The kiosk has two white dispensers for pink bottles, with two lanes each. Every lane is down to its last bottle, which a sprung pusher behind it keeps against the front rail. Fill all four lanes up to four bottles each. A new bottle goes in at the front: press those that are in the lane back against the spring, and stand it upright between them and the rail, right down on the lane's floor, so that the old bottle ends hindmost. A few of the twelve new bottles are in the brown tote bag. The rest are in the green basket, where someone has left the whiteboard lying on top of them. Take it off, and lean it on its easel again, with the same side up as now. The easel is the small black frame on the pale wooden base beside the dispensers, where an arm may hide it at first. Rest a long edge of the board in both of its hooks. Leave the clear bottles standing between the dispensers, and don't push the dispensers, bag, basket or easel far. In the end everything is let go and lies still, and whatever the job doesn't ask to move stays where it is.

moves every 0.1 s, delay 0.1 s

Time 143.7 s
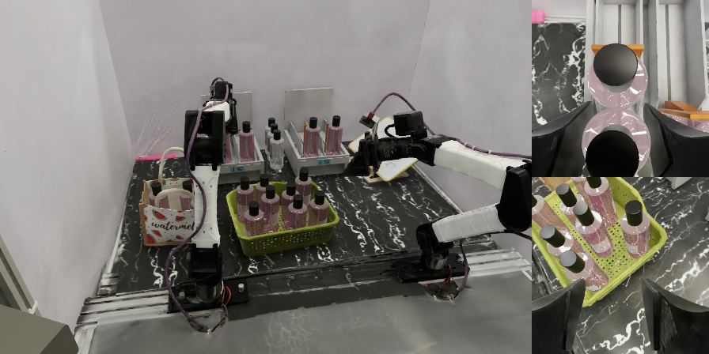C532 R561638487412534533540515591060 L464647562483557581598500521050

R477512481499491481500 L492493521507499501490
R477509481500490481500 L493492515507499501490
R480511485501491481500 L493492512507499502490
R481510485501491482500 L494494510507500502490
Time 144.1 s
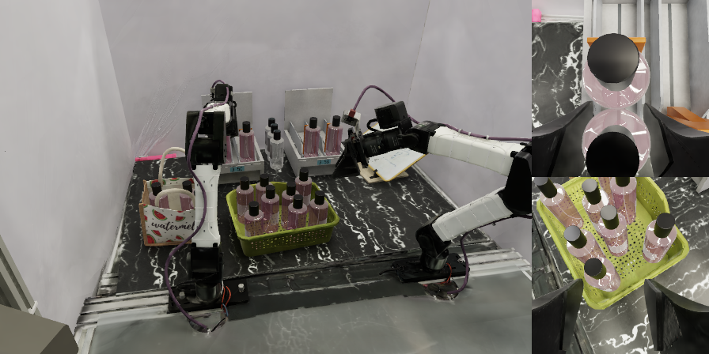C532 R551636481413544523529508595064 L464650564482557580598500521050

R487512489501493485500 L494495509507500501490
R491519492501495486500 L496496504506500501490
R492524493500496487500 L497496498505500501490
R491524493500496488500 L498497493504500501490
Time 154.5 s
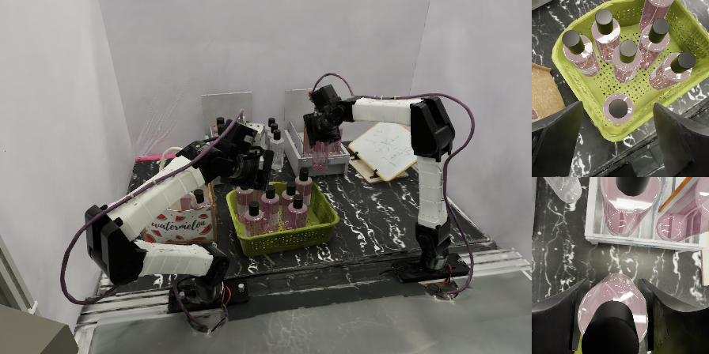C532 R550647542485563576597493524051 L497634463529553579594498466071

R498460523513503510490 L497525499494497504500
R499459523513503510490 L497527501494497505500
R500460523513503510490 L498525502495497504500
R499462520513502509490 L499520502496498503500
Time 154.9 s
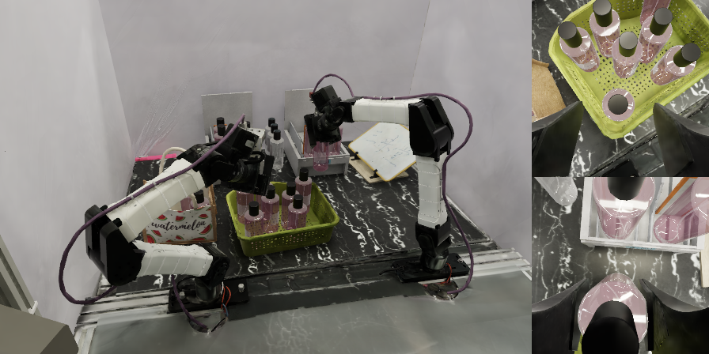C532 R551648544486562577597493523051 L496637462529555578594499466071

R496462518512502509490 L500516502497498502500
R495463516512501509490 L500513502497498502500
R496463515511501508490 L500512502497498502500
R496464515511501508490 L500513502496498502500
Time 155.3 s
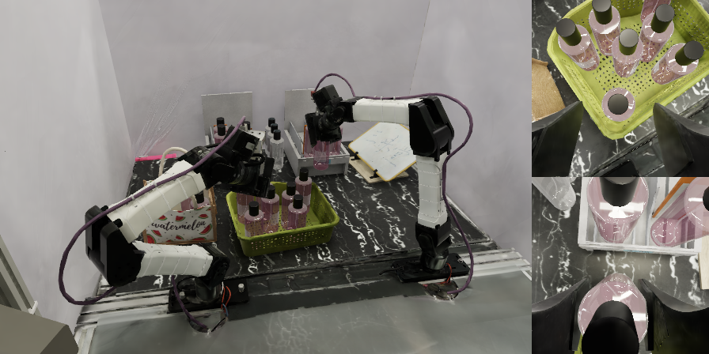C532 R551647545486561578597494522051 L496639462529555578594499466071

R496464515511501508490 L500513502496498502500
R496465514510501508490 L500512502497498502500
R496467511509501507490 L500510501497498502500
R496471507508500505490 L499505501
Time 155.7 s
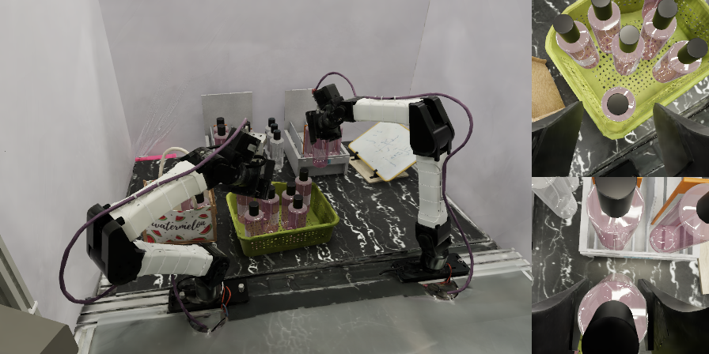C532 R551646547486559580598496521051 L497641462527558577594500467071

R496475504506500504490
R498482501504500503490
R500489499
R501494498
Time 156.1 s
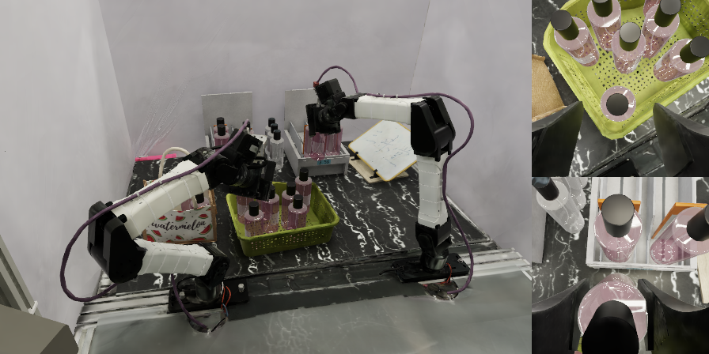C532 R550640549483553583598499520051 L497642462526559577595500468071

R501499498
R501502499
R501504500
R501504500
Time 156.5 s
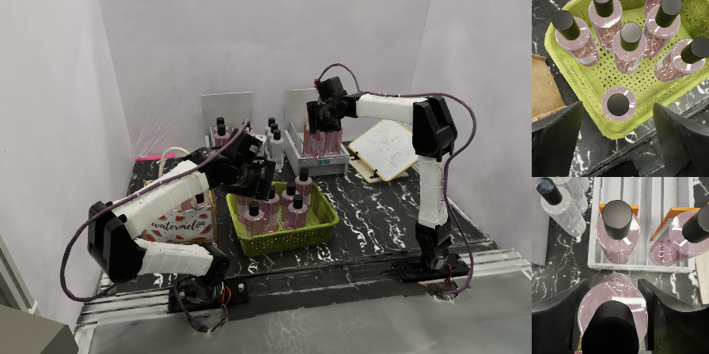C532 R550638549483552584598500520051 L497642462526559577595500468071

R501504499
R500504499
R500503499
R501504500
R501504500
R501504500
R500504499
R500503499 L506505506503501498500
R500503499 L511511512505502495500
R500503499 L513526516506501495500
R500503500 L513537516505502496500
R500503500 L514535514505503496500
R501503500 L512534512504503497500
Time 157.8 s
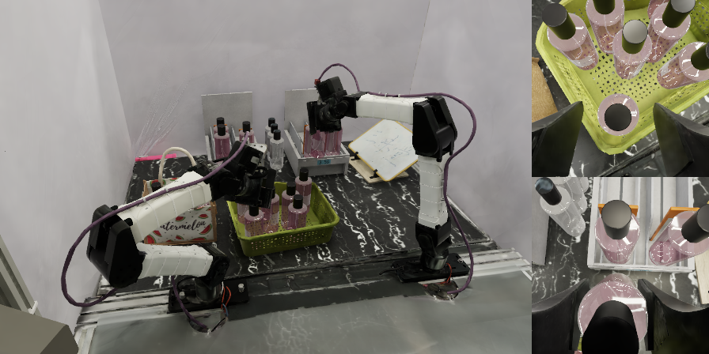C532 R550638549483552584598499520051 L497652465525557579595499470071

R500502500 L510534511503503497500
R500502500 L509535508502504499500
R499502500 L505533503499504501500
L503530498498504502500
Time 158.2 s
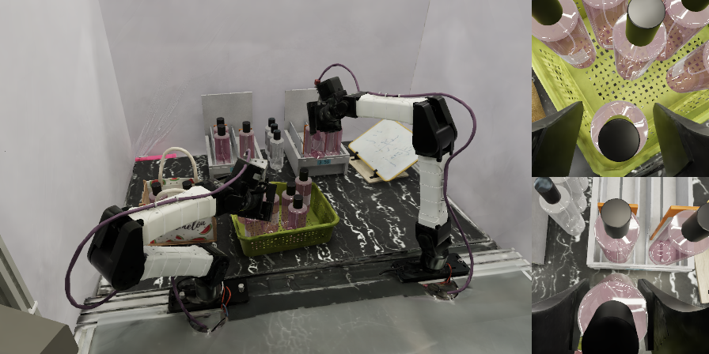C532 R550638549483553583598499520051 L498664467524557579596499471071

L503520498498504501500
L503514498499504501500
L504507499499504500500
L505505500500504500500
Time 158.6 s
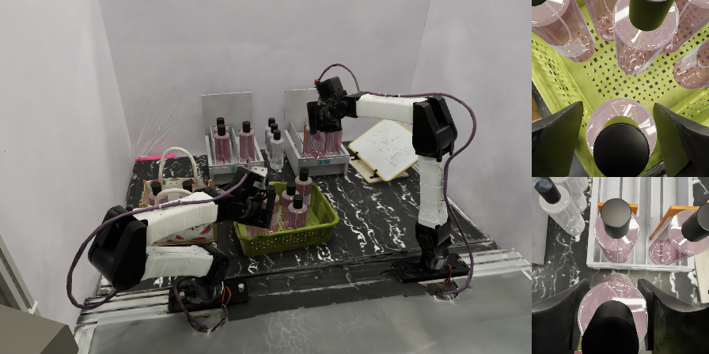C532 R550638549483553583598499520051 L497669467524558578596500471071

L505505499500504500460
L505505499500504500460
L504506499499503501460
L502506498499502501460
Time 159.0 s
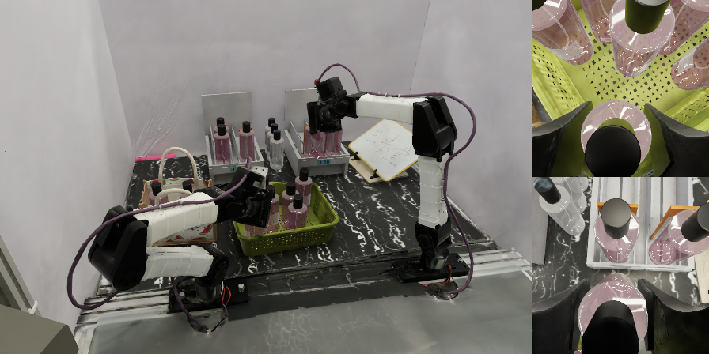C532 R550638549483553583598499520051 L498669468525557578595500470051

L502505498499501501460
L501505498498501501460
L499505498
L499505498
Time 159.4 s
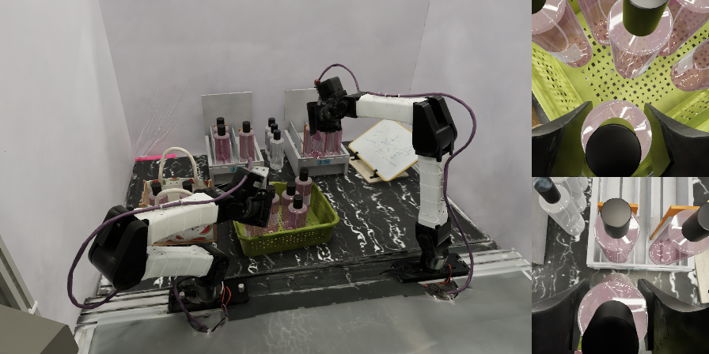C532 R550638549483553583598499520051 L498669468525557578595500469051

L499505497
L500505496
L499493497
L499480497
R500499502 L499466497
R499499505 L499451497
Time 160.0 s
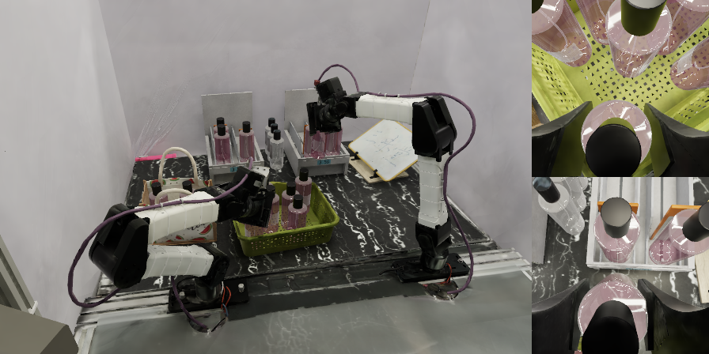C532 R550639549484553583598499520051 L498669467525559576595501468051

R498499508 L500437502503499498490
R498499507 L502440505506498496490
R499499511500501500490 L502438507507498495490
R499499514 L500438508506498495490
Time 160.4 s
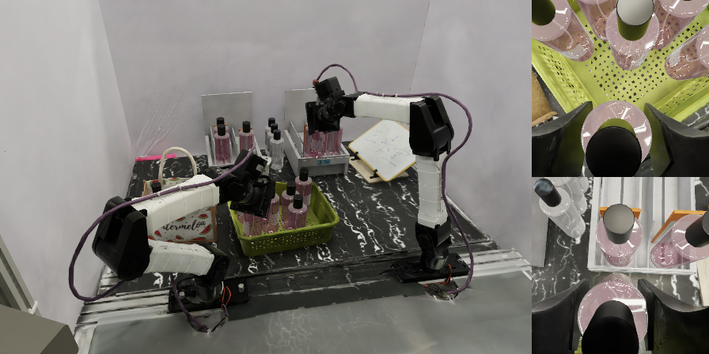C532 R549639551484553583598499520051 L498659466524564573594502467051

R498498518 L499431510507497495490
R499499514 L501437511508498494490
R501500511500501499490 L499439514509498495490
R501499513 L497440516508498496490
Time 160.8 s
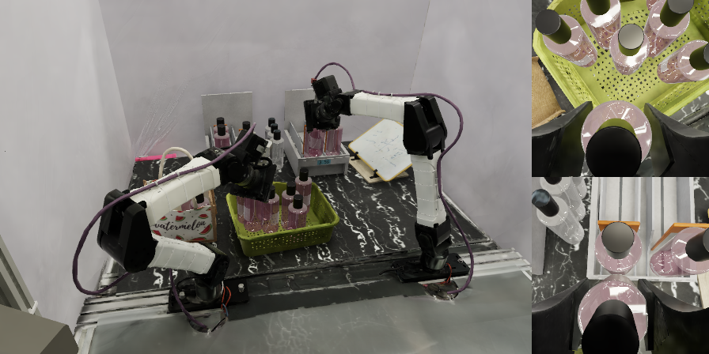C532 R548639555485553583598499519051 L499648467525565572594501467051

R501498517501502501490 L496432521509498496490
R502497516 L498437519511499495490
R502497518502502501490 L496440522511500495490
R503497519503502502490 L494442524510500496490
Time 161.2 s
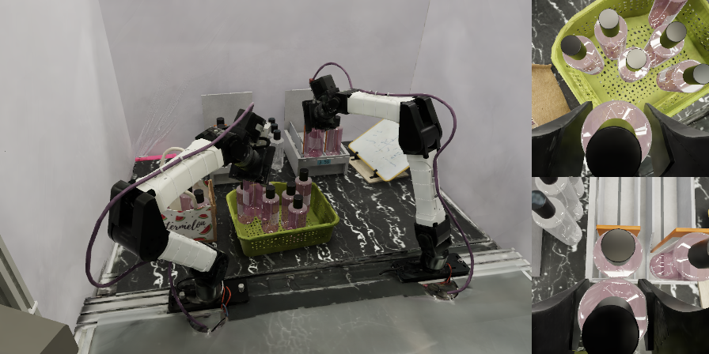C532 R548641557486555582598497518051 L498637471523565572595500469051

R503497522503502502490 L492437530510499497490
R503497519503502502490 L496443525511500496490
R503499520503502502490 L494445525512501497490
R502502520504502502490 L490446526511500497490
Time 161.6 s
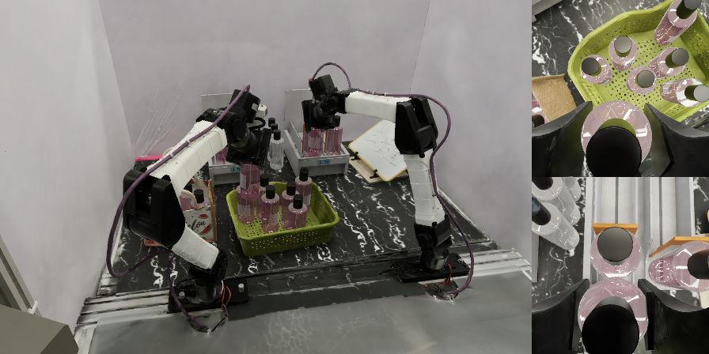C532 R548642560488556582599497517051 L496629479522565573596500471051

R501504522504502502490 L486442533511499497490
R501506525504502502490 L484444540511498497490
R500504528504502503490 L483449541511498498490
R499502528505502503490 L483455537511498499490
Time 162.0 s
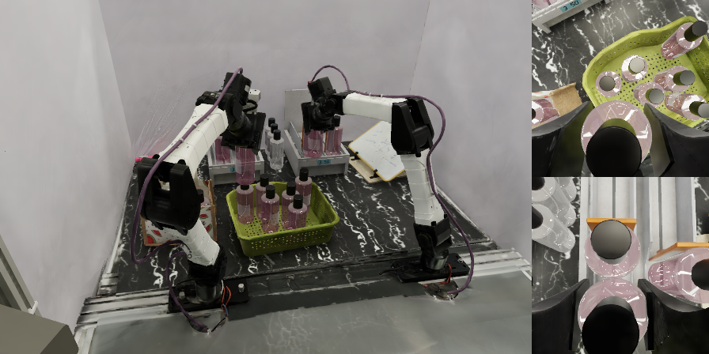C532 R548645563489557582599496515051 L491622489519566573597499475051

R498499528505502504490 L483464538511496499490
R497497528505502503490 L482469539512495499490
R497496528505501503490 L481471541513493499490
R497498527505501503490 L481473546515492499490
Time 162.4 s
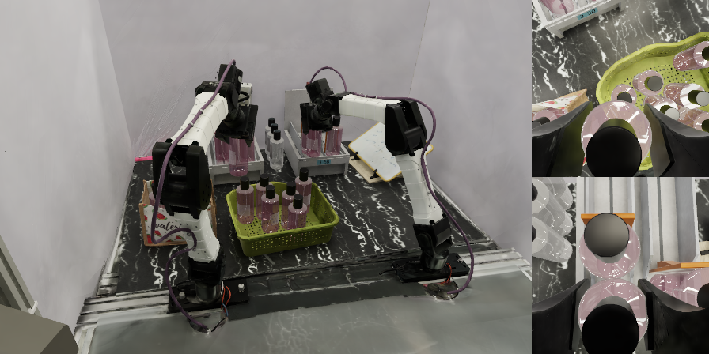C532 R548647569490556582599497514051 L486623499515569571598499481051

R499500525504501503490 L482472550518490499490
R499501525503501503490 L482473552520489499490
R499499520503501503490 L487468541520491500490
R500502517503501502490 L486474541519489500490
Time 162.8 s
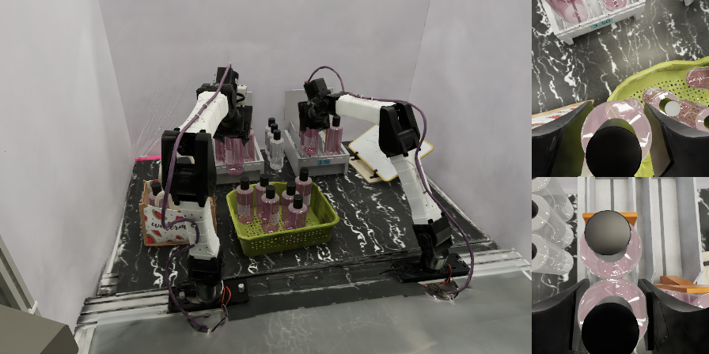C532 R546648574491555583599497513051 L482627509510569572599499487051

R501503513 L484481541518486500490
R500504514503500502490 L482490546517483500490
R500503514503500502490 L483488541516485500490
R500504511503500502490 L481487542517484500490
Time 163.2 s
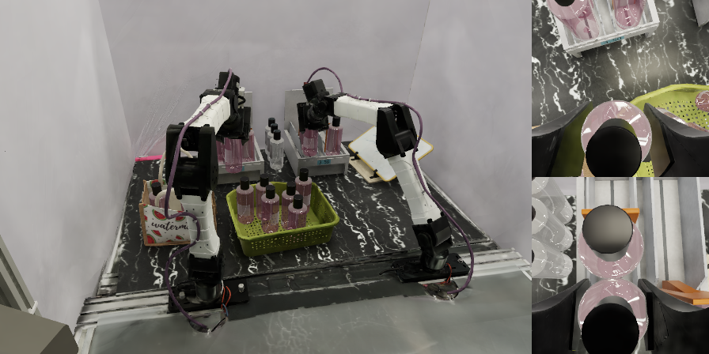C532 R546650575491555583599497513051 L480633518504567574600501495051

R500503508503500503490 L480482543519484500490
R501502506503500503490 L479480544520484500490
R501503506503500503490 L481479540519485500490
R501503501503499503490 L480477533517488500490
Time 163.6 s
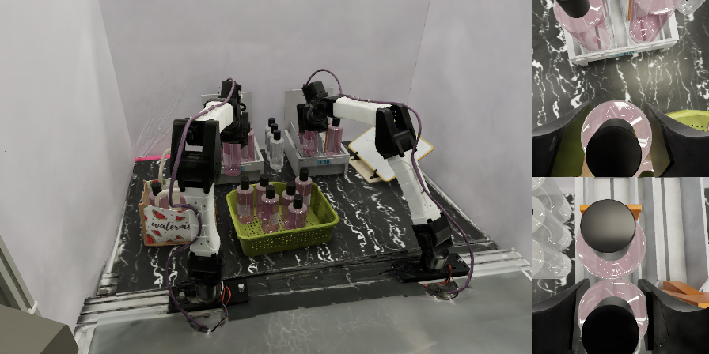C532 R546651576491555583599497513051 L477640526496565576600502504051

R501504496502499502490 L480474528517489499490
R502504492 L480471525517491499490
R502505490 L481472523516492500490
R502505489 L484472522515493500490
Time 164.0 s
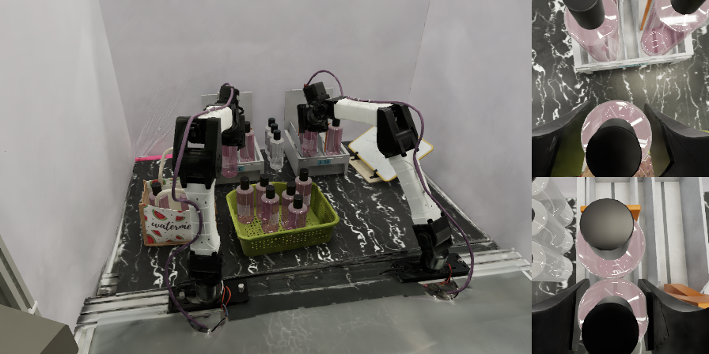C532 R546651576490553584599498513051 L473644531491564577600502510051

R502506489 L487470520515494500490
R503506488497499500490 L487469518515494500490
R504506486497499500490 L487469517515494500490
R504507484497498499490 L486469517514495500490
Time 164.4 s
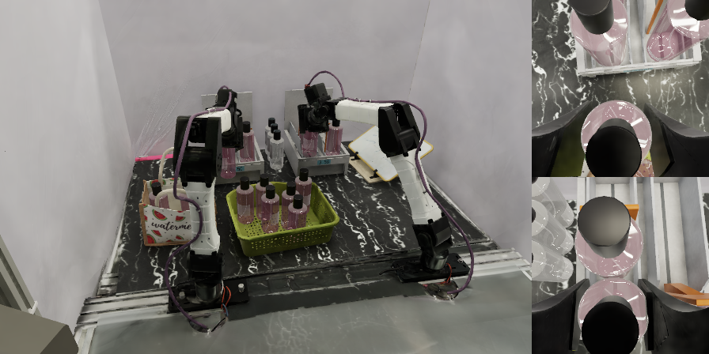C532 R546651576490551585599499513051 L472647533490563577599502511051

R503507483496498499490 L486470517514495501490
R502507485496498499490 L488469516514496501490
R502507487496498499490 L491467515514496501490
R502507488496498499490 L493465515514497501490
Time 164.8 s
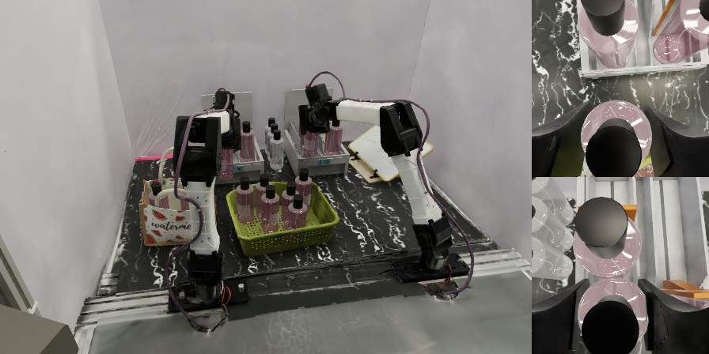C532 R546651574490551585599499513051 L470648533489563577599502513051

R502507488496499499490 L493464515514497501490
R502507488496499499490 L493464515514497501490
R502507488496498499490 L493464514513497501490
R501506488497498499490 L493466513512497500490
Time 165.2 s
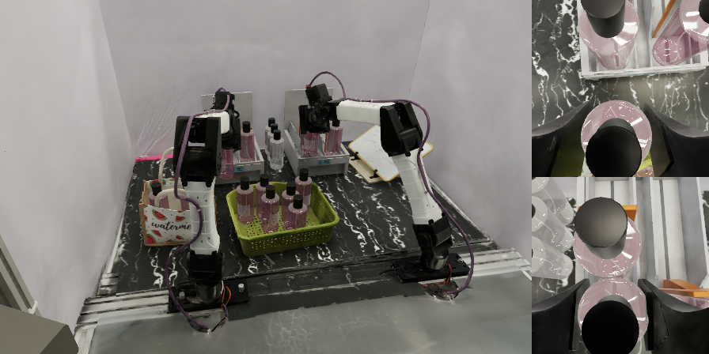C532 R547651574489552585599499513051 L470648534489561578599501513051

R501506491497499499490 L494469511511497500490
R500506495 L496471508509498500490
R500505498 L498475506508499500490
R500505498 L500481503506499500490
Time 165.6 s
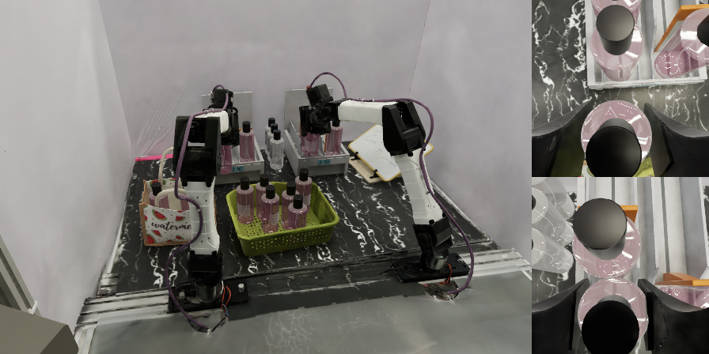C532 R547651572489552584599499514051 L468644537487557581599501515051

R500505498 L500488500503500500490
R500505498 L500494498
R500505498 L501498498
R500505498 L501501498
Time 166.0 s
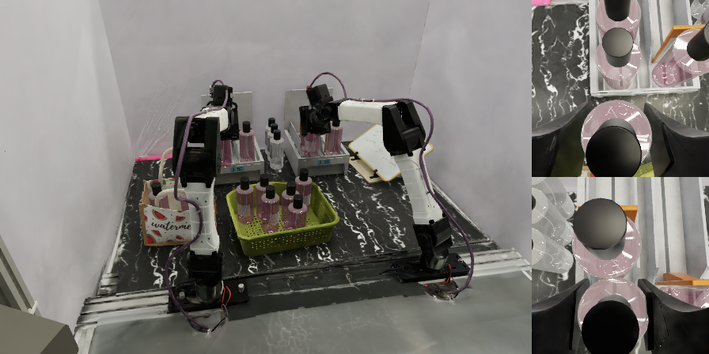C532 R547651572489552584599499514051 L468639538486552584599500516051

R500505498 L501503498
R500504498 L501503498
R500504498 L501503498
R500504498 L501503498
R500504498 L501503498
R500504498 L501503499
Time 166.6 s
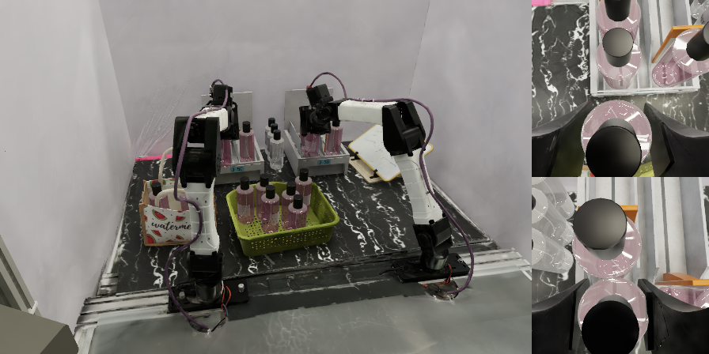C532 R547651572489552584599499514051 L468639537486553584599500516051

R500504498 L501502499
R500504499
R500504499
R500504499
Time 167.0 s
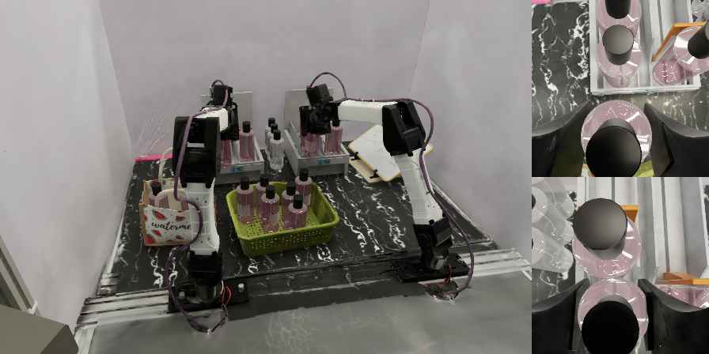C532 R547651572489553584599499514051 L468640537486553583599501516051

R500504500
R500503500
R499503500499500500520
R498503499499500500520
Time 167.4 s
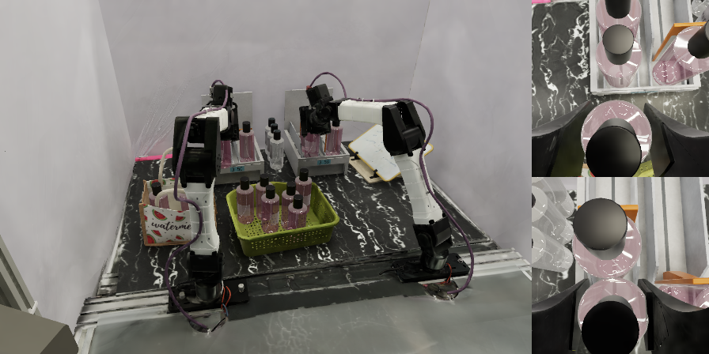C532 R547651571489553584599499514051 L468640537486553583599501516051

R498503500499500500519
R496497505503500502500
R495492510505501503500
R495489512507501504500
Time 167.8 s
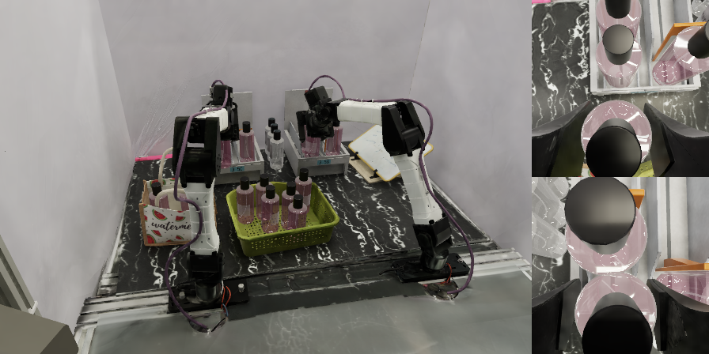C532 R548655568490559580599496515070 L468640537486553583599501516051

R496483504507501504500
R497478497507501504500
R500471484507501504500 L500500504
R503462473507501504500 L500500508
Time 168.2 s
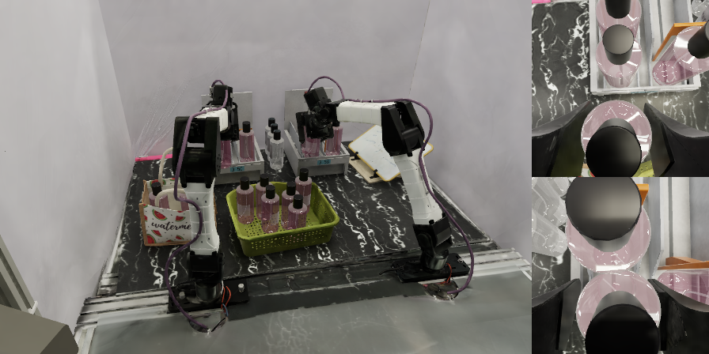C532 R547657567490560579599496516070 L468640537486553583599501516051

R505451473509502505500 L500500510
R507444471510503506500 L500501516501499500490
R511450469509504505500 L499507520
R514464467506504503500 L499513523
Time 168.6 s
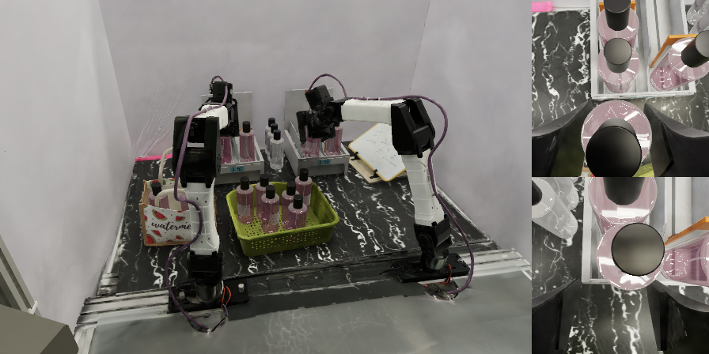C532 R547650557487559580598497518070 L468636539486551585599500516051

R514473464505504502500 L498516524
R513478462504504502500 L496516523
R513480460504504502500 L494514521
R509479459504504503500 L493513523500498500490
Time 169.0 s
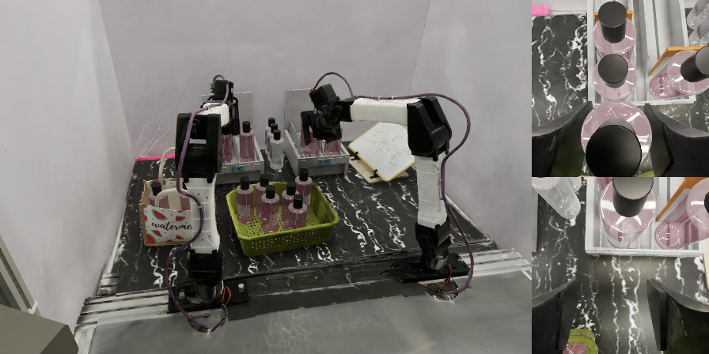C532 R549646544488560579598497518070 L468638543487552584599500516051

R506479459505504503500 L491512526
R504480461505504503500 L490511528502498501490
R501483461505504503500 L489511531503498501490
R499484462505505502500 L489511533503497501490
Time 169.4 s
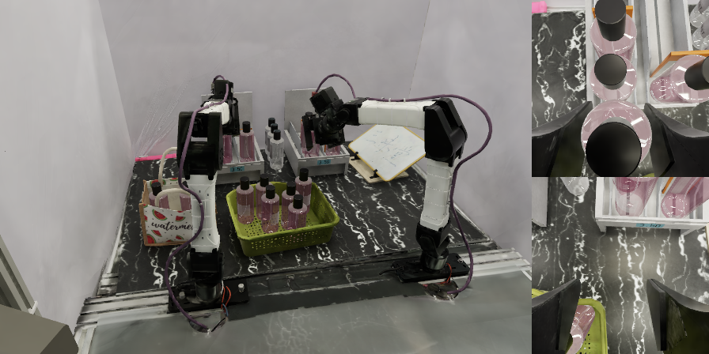C532 R548643529486560579598497519070 L468640546486555583599500516051

R497485462505505502500 L489511534504497500490
R495486462505505502500 L489511534504497500490
R495488463505505502500 L489511534504497501490
R495488463505505502500 L489510534504498501490
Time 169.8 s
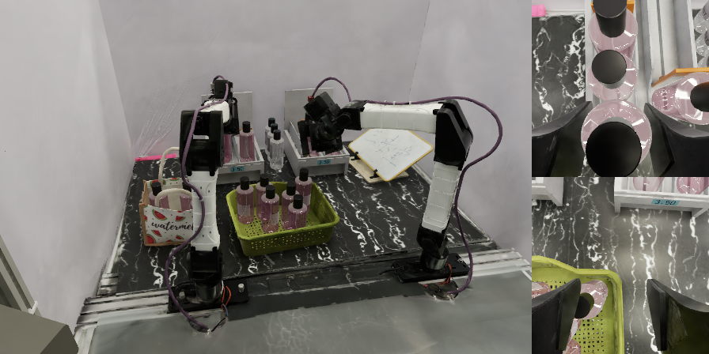C532 R543641515484559579598497522070 L467642551486555582599500517051

R500489476505506502500 L490508530504498501490
R500488476505506502500 L490508529504498501490
R499486475505506503500 L490509529505498501490
R494485468505506503500 L490510531504498501490
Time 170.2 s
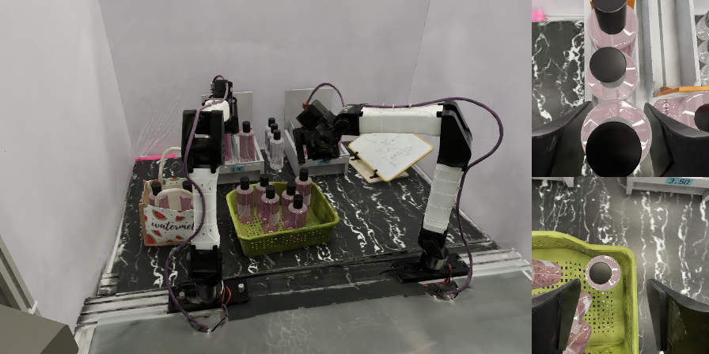C532 R539642504485560579597496522070 L466643556485555582598500517051

R494483477505505504500 L490510528504498501490
R494481479505506505500 L490511527504498501490
R494485479504507504500 L491513524504498501490
R490488471504506503500 L491514525504498501490
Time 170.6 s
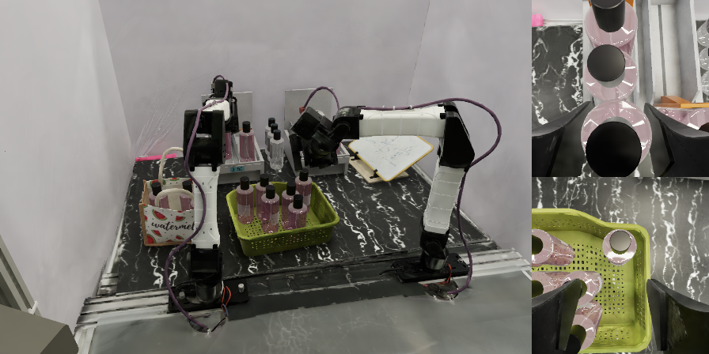C532 R536640493484560578597497523070 L466644560485555582598500518051

R491490477504505502500 L491513523504498501490
R493492477504506502500 L492515519504498501490
R496492481504507502500 L492515516504499501490
R493490479504506502500 L493516514504499501490
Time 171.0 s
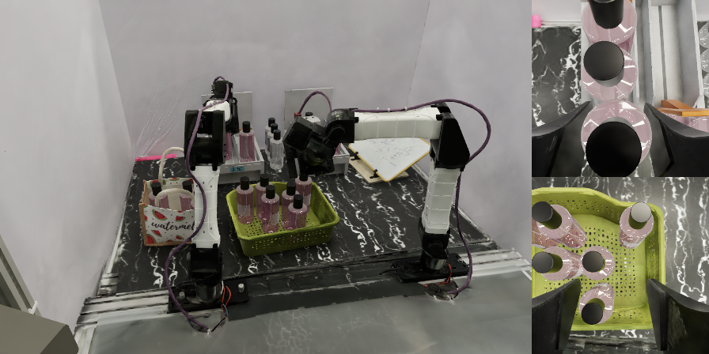C532 R531640482484561578597497523070 L466646561485556582598500518051

R493491480504505502500 L493517513504499501490
R496495487504505502500 L494518508504499500490
R499499495505506502500 L495517503503499500490
R499500498505505502500 L496515500
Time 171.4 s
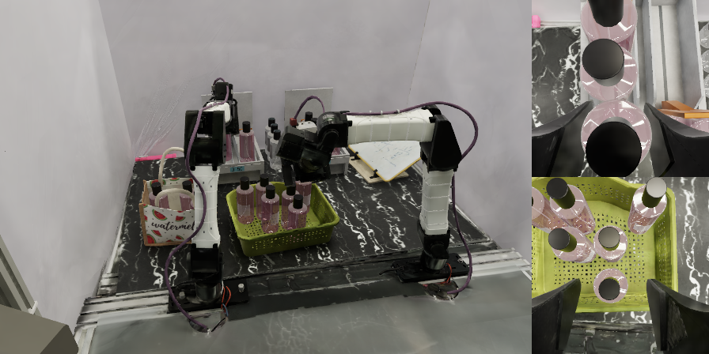C532 R528641473485562577598497522070 L465648562485555582598501518051

R497499500506504502500 L498509498
R497497501506503502500 L498502498504499500490
R497497505506503502500 L498499496503499500490
R498498508506503502500 L499499495
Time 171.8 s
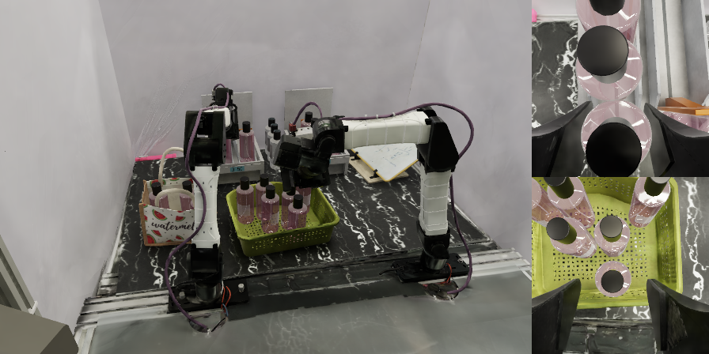C532 R528643471486562577598497521070 L465651561485555582598501517051

R499500510506503502500 L500500493
R499502511506503502500 L500500492
R499502511506503502500 L500500494
R499500511505503502500 L500500497
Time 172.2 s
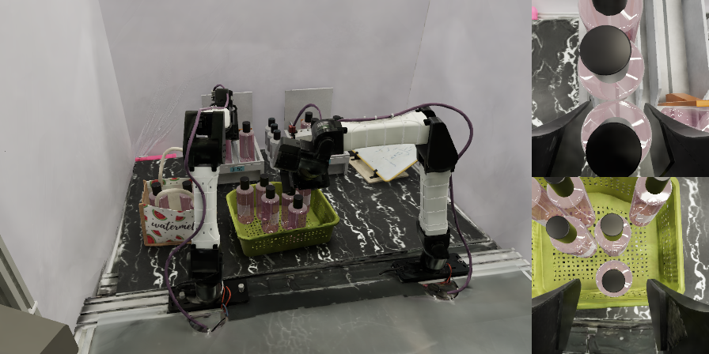C532 R527644471486562577598497520070 L465651559485555582598501517051

R499497511505502503500
R499497511506502502500
R499497510505502502500
R500495510505502502500
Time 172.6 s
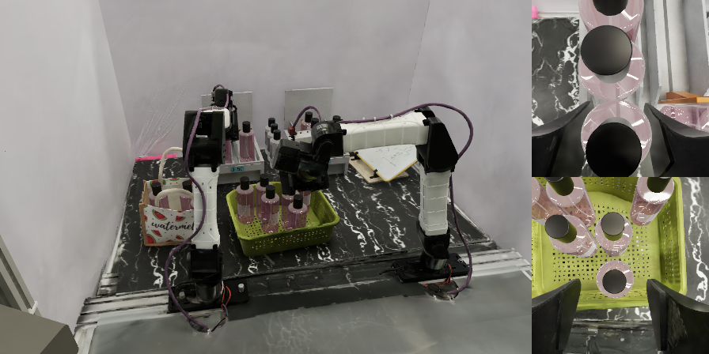C532 R527645471486562577598497520070 L465651558485555582598501517051

R500495509505502502500
R501496506504502501500
R501496505
R501497503
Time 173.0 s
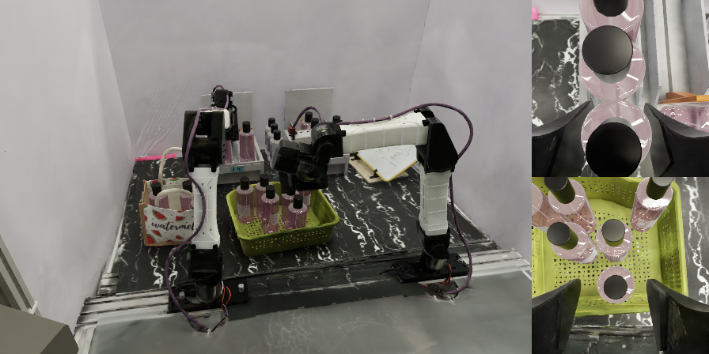C532 R527645472486559580598498519070 L465651558485554583598500517051

R501498501
hold
hold
hold
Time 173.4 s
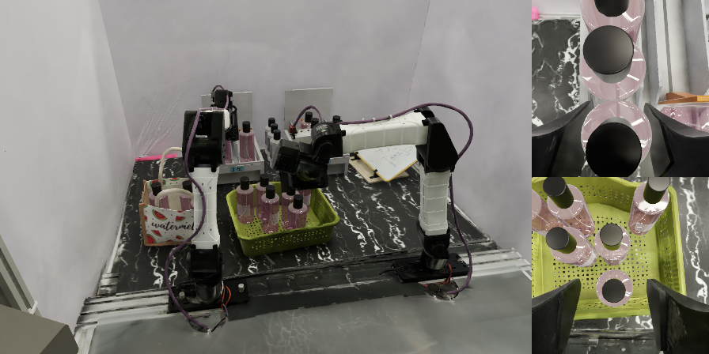C532 R527644473487558580598497518070 L465651558485554583598500518051

R493509497499499504506
R486518495500499507506
R484532497500499508505
R485539500500499507500
R485538502500499507500
